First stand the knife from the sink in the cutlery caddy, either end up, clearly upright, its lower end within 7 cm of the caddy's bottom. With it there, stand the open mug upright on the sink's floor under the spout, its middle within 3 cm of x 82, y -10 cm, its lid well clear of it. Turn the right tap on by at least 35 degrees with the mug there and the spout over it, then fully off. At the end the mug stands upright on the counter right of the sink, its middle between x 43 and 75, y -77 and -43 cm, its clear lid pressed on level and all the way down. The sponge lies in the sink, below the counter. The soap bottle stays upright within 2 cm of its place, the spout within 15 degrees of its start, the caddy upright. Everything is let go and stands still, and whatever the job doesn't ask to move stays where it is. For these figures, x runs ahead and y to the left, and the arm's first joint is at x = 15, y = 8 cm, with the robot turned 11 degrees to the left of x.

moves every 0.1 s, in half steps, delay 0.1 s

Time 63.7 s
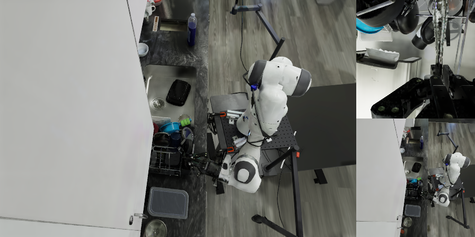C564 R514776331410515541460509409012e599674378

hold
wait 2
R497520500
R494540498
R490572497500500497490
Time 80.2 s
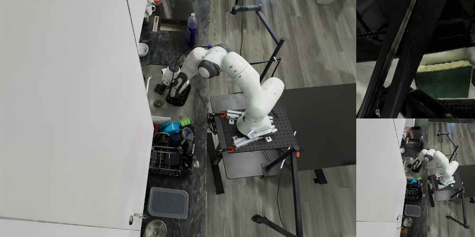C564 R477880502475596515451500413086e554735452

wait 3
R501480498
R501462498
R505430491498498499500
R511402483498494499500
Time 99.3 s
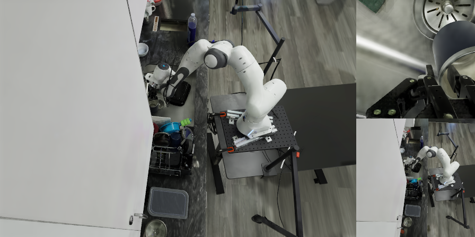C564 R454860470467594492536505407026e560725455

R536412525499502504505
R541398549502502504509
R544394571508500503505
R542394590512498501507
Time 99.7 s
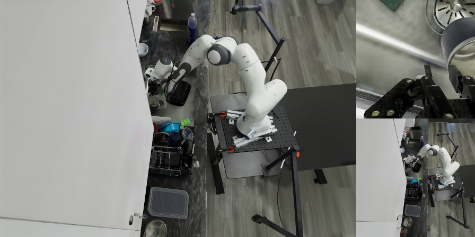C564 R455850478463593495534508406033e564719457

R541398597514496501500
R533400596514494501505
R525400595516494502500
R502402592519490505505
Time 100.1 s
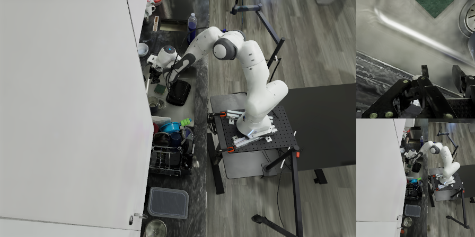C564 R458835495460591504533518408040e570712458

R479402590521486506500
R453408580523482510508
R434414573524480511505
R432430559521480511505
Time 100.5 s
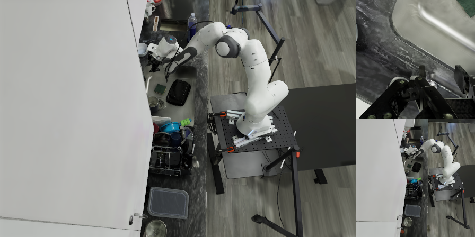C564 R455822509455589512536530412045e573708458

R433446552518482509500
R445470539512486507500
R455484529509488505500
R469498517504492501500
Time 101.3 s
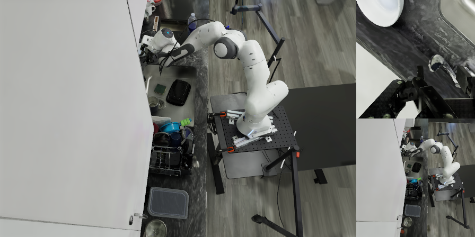C564 R443809520447582519542545421050e571712459

R496506499
R497504500
hold
hold
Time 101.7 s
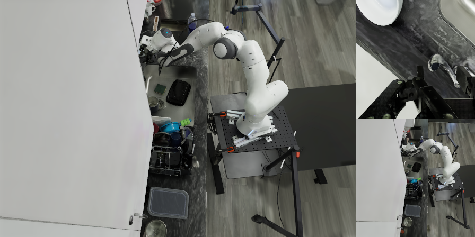C564 R443810520447583518543544422050e571713460

hold
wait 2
R492514501
R482530504
R467550507
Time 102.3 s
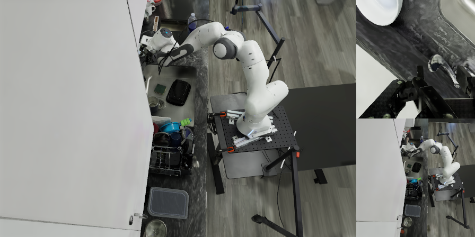C564 R442810520448583518543544421050e570714460

R451566511
R455564509500502503500
R464558508
R494538495498510503500
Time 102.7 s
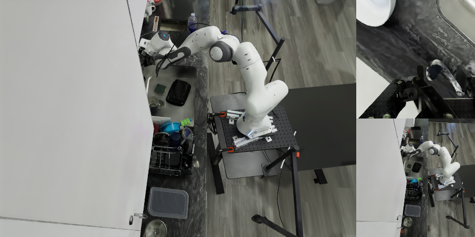C564 R438819520447584516543542421050e567722461

R517516485495516504500
R533500467494522505500
R546496450489526504500
R555496429486526502500
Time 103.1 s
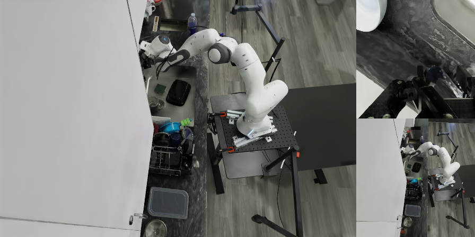C564 R438823519446583516539542418050e566725461

R557496413484526501500
R551496411486522499500
R541498413487520500500
R532496432491514498500
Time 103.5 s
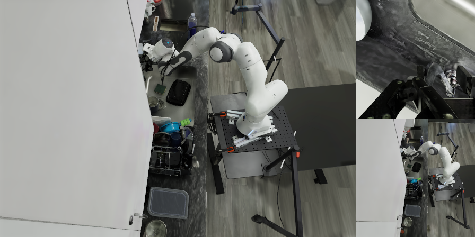C564 R442823513446582517528537412050e567718459

R527494455494510498500
R525492477497510498500
R524492488498508499500
R522492491500508500500
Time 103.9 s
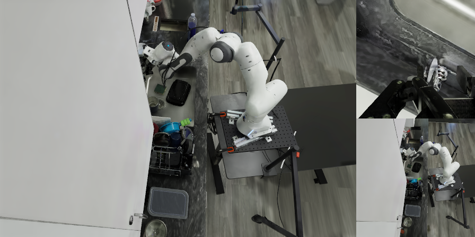C564 R443823506446583516527535410050e566714456

R522492491500508500500
R519492492500506500500
R516494492
R509496495
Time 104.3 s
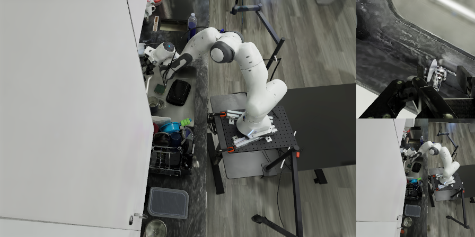C564 R445823506446583517524535409050e566712455

R505500496
hold
R496504499
R494504501
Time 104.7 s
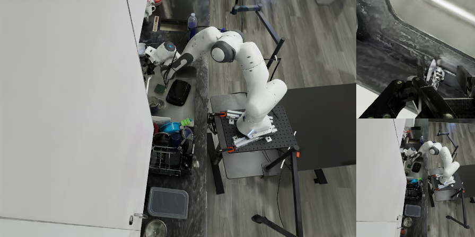C564 R447822505447583518524535409050e567710454

R494504501
R494504501
R494504501
R494504501
R494504501
R494504501
R494504501
R494504501
R494504501
R494504501
R494502501
R496500502
hold
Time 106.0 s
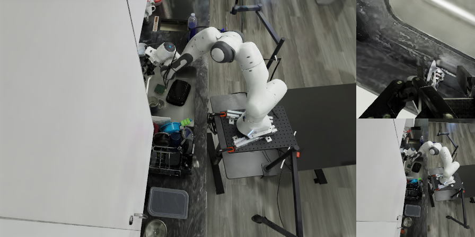C564 R446822505447583518524534409050e566711454

hold
hold
hold
hold
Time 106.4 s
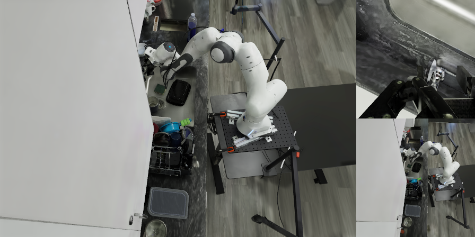C564 R446822505447583518524534409050e566711454

hold
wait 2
R498500519502496497500
R492500537505490496500
R479500557511484496500
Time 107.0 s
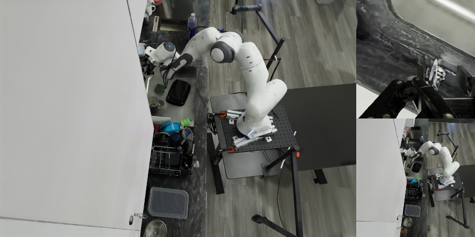C564 R446822506447583518524535409050e566711454

R467504573514478495500
R452506576515476497500
R438510574515474497500
R435510561515476497500
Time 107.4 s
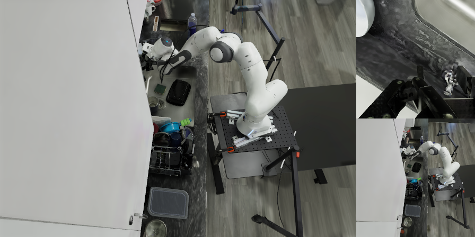C564 R442821515448583518535540415050e566717458

R433510552514480498500
R446508537510486500500
R458508526507490500500
R468508516506494499500
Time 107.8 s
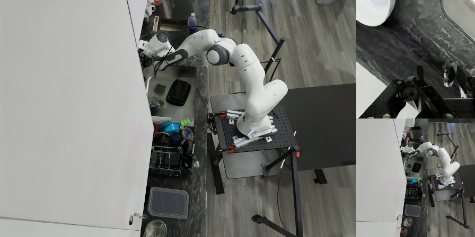C564 R435821521447583517544544422050e564726460

R474508511506496499500
R480506507
R482506504
R485506503
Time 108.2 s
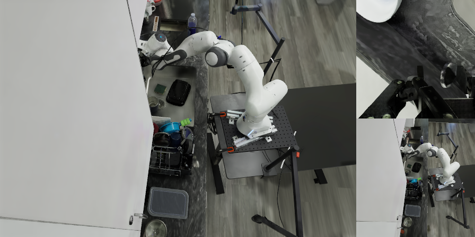C564 R433821523447583517546545423050e562730460

R485506503504498498500
R486506502
R486506502504496498500
R486506502
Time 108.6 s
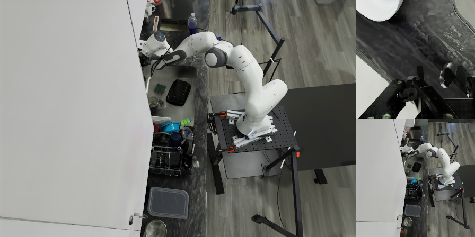C564 R432822523447583517547545424050e562731460

R486506502
R500492497
R512478494
R537456481
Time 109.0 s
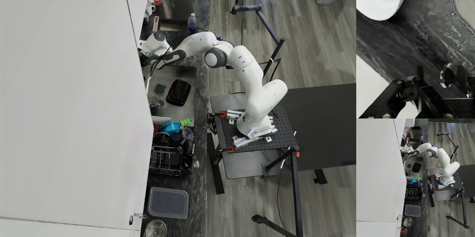C564 R432822523448584516548545424050e562730460

R563434470502500501500
R585442449496504499500
R600462428489506494500
R605506399480512490495
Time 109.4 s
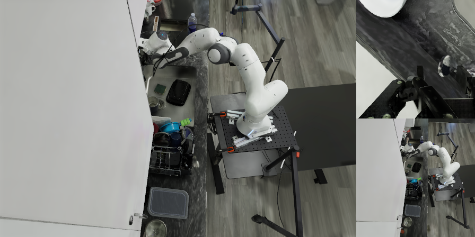C564 R436815521446582517547546425050e566723460

R605542376473516489495
R598566363470518490495
R592576361467520490500
R579582364469520488500
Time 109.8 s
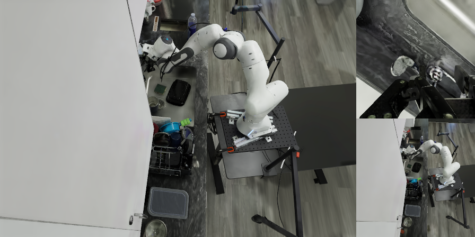C564 R446822506451586509545534417045e570714459

R570582370470520487500
R552582376473518486500
R536582381474518485500
R521576397478516486500
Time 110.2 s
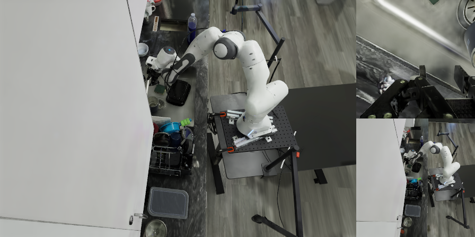C564 R455836486457590498541517411044e569713458

R513574414481514488500
R511560443487512490500
R511548463492512491500
R509528485495510494500
